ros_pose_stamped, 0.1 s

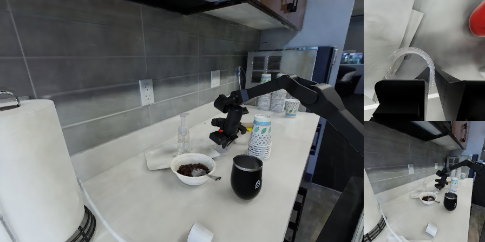R 533 -55 18, 27 0 -96, -1 -100 0, 5. Camera 80 541 395, 74 -58 -32, -63 -78 -4
pose: {position: {x: 0.5330, y: -0.0553, z: 0.0181}, orientation: {x: -0.991, y: 0.007, z: -0.136, w: 0.001}}
gripper: {position: 0.0054}

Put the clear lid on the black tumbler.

pose: {position: {x: 0.5346, y: -0.0664, z: 0.0287}, orientation: {x: -0.990, y: 0.006, z: -0.141, w: 0.000}}
gripper: {position: 0.0000}
